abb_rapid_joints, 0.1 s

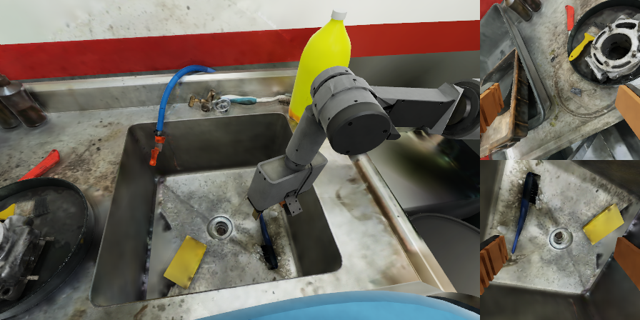R joints 14 69 -101 -77 -82 60, 322 -129 324, -5 18 -98, -32 93 19, 68. L joints -102 11 -113 -129 135 -7, 209 487 652, 64 3 -77, -50 -74 -45, 68. Base. Head -11 52. Camera 107 -10 781, 61 -13 -78, -19 -98 2
T_ROB_R: MoveAbsJ [14.0,68.8,-100.8,-77.5,-81.6,60.3], vmax, fine, tool0;
T_ROB_R: g_MoveTo 67.7;
T_ROB_L: MoveAbsJ [-102.3,11.0,-113.0,-128.9,135.1,-7.4], vmax, fine, tool0;
T_ROB_L: g_MoveTo 68.0;
Set_base [0.0,0.0,0.0];
Set_head [-11.4,51.6];

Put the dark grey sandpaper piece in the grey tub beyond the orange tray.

T_ROB_R: MoveAbsJ [24.9,69.3,-99.7,-68.7,-88.5,57.3], vmax, fine, tool0;
T_ROB_R: g_MoveTo 68.0;
Set_base [-0.1,0.1,0.0];
